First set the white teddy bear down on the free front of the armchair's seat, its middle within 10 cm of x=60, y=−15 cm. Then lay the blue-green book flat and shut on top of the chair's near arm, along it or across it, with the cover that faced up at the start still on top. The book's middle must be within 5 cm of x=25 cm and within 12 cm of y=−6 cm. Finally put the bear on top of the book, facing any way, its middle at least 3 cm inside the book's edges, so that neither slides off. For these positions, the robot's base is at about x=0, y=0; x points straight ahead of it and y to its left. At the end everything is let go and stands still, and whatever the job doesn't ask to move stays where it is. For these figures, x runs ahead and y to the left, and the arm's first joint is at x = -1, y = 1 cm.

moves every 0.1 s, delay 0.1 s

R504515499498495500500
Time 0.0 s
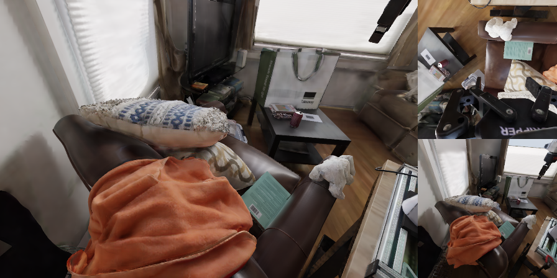C536 R607510377510596525432525431089e679451269

R508529499496490499500
R511542499494485499500
R508534499495487500500
R509536498495486500500
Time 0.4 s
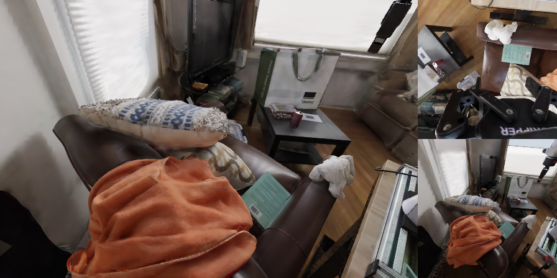C536 R610519377509597521439522424089e680451270

R509537498495484500500
R511543498495482500500
R508533499496486500500
R509535498496486500500
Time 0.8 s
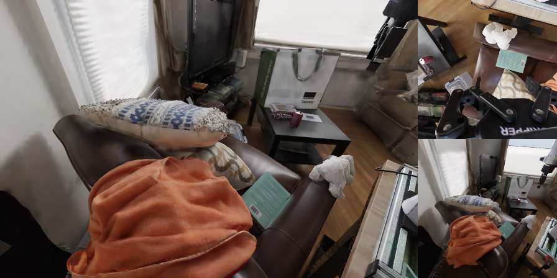C536 R613530376507598516450517415089e682451272

R509537499495484500500
R510543499494482500500
R507533499496486500500
R507535499496486500500
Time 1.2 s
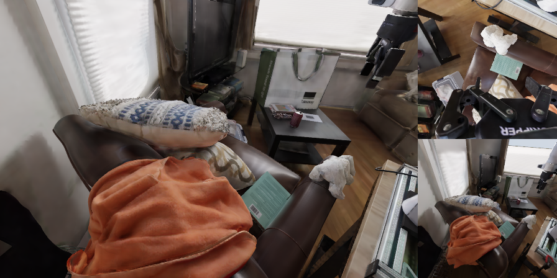C536 R616541375505599511462513408089e683450275

R508537499495484500500
R510543499494482499500
R507533500495486500500
R507535500495486500500
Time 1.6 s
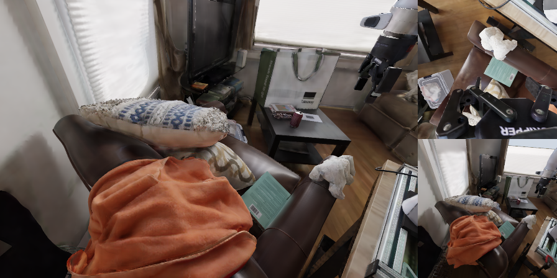C536 R619552375505600507475508403089e683448279

R507537500495484500500
R510544500494482499500
R507534500495486499500
R508536500495486499500
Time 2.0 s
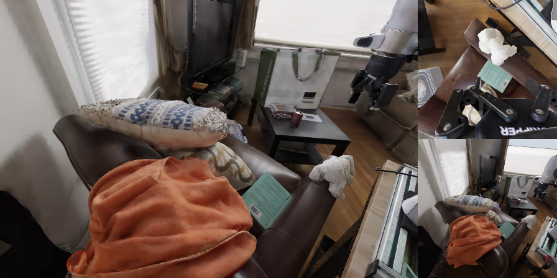C536 R622563374505600502489502401089e680445285

R508538501495485499500e486487536
R510544500494483499500
R507534500495487500500
R508536500495486499500
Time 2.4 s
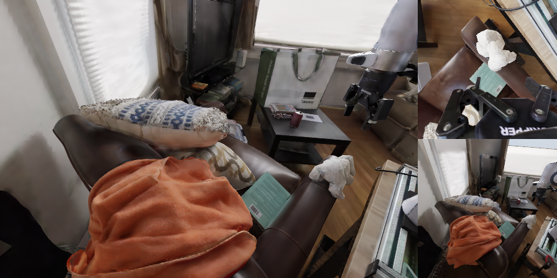C536 R624573373505600497502497400089e676442294

R509538502495485499500
R511542501494483499500
R510535501495486499500
R509532502495488498500
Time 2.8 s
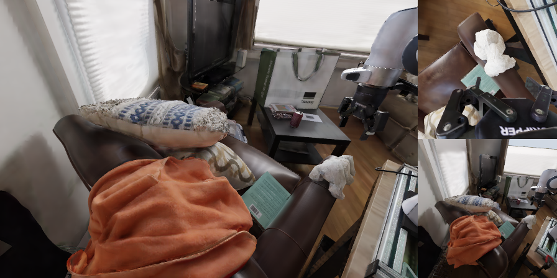C536 R627584373507599492516491402089e669439304

R507527503496489499500
R505524504496491500500
R504520505497492500500
R503517506498493500500
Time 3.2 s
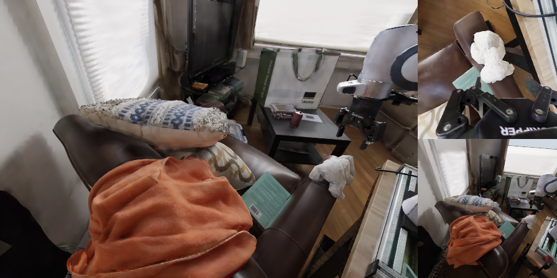C536 R629591372508599489525487404089e661438313

R502514506498494500500
R502512505498495500500
R502510505498496500500
R501510506499496500500
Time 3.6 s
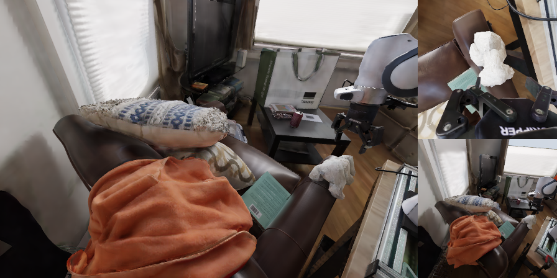C536 R630595372510599488529485406089e655438318

R501509506499496501500
R500507505499497501500
R500504505
R499501505
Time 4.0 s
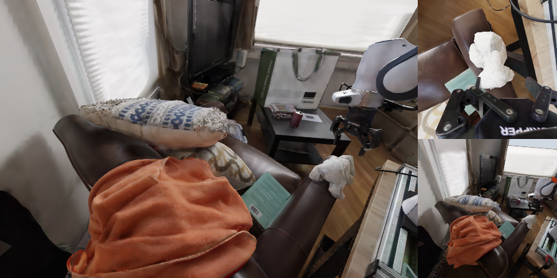C536 R631598372511599487532484407089e651438320

R498500505
R498499505
R498499504
R499499502
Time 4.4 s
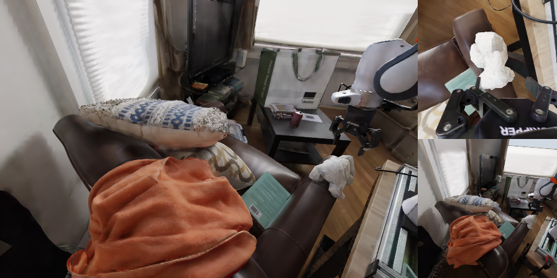C536 R631598373510599487533484407089e650438321

hold
hold
hold
R502515499502500501500
R503530499504500503500
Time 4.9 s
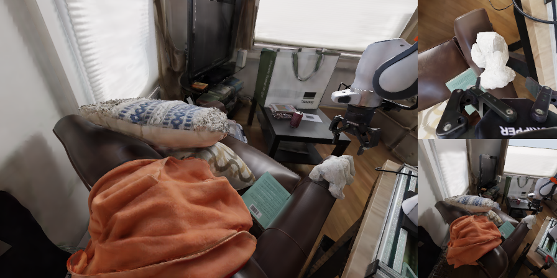C536 R630598373509599487533485407089e648439322

R505530497503500502500
R510537495503499499500e437517528
R510539495503498498500
R509532495502498498500
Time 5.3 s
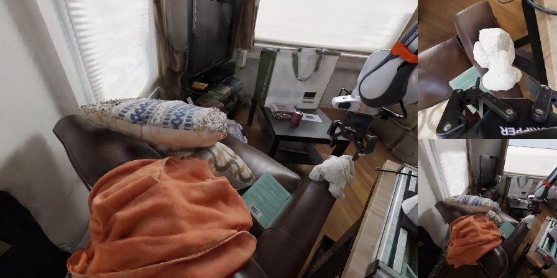C536 R630606373504600491532491406089e637441328

R510531495500498497500
R507528498
R502524500
R500518501
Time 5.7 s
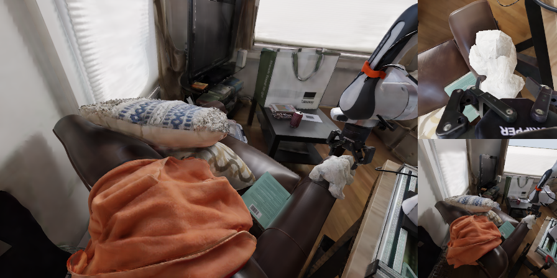C536 R633614372507599492533491406089e627446336

R499516500
R498514500
R498513499
R498512499
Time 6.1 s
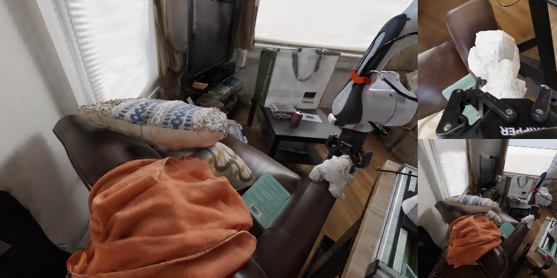C536 R633618372507599492533490406089e625450342

R498512499
R498512499
R497510499
R497507499
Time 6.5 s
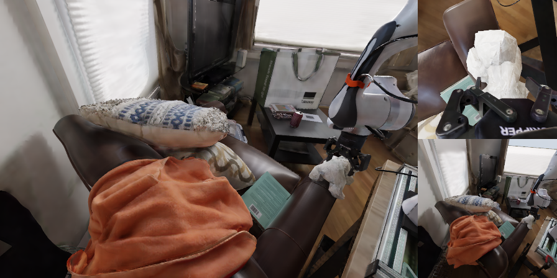C536 R634621371507599492533490406089e625452346

R497504500
R496502500
R496501500
R495500500
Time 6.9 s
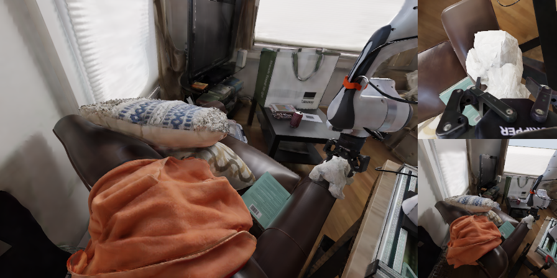C536 R634622371507599492533490406089e625453348

R497500500
hold
hold
hold
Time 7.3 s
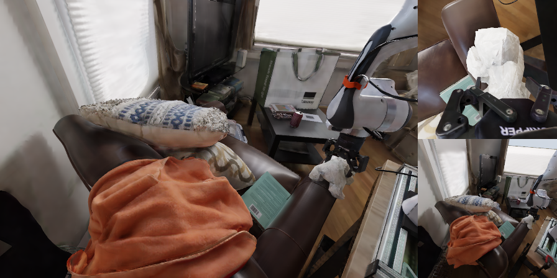C536 R633622371506599491533490406089e626453348

hold
hold
hold
R500500499500500500460
R500500499500500500460
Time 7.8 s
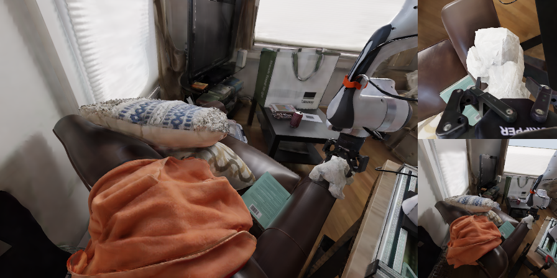C536 R633622371506599491533490406085e626453349

R500500499500500500460
R500500499500500500460
R500500498500500500460
R500500498500501500460
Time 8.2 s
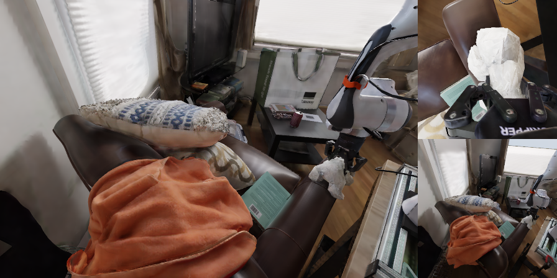C536 R633622371506599492534490406051e626453349

R500500501500501500460
R500500501500500500460
R500500501500500500460
hold
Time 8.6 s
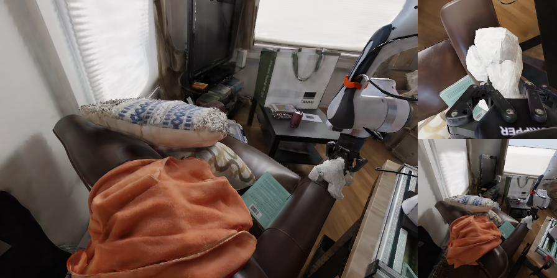C536 R633622371506599492533490406050e626453347

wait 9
R497485505499500500490
R494471508
R486459518497504500490
R476451523496508501490
R467461525494513503490
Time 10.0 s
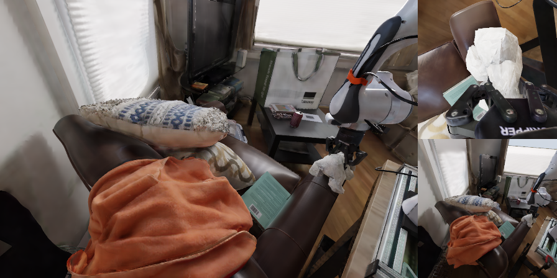C536 R632615377508599489532487406050e624449340

R465474527494516504490
R468487528493518504490
R472495531493518502490
R473500534492519501490
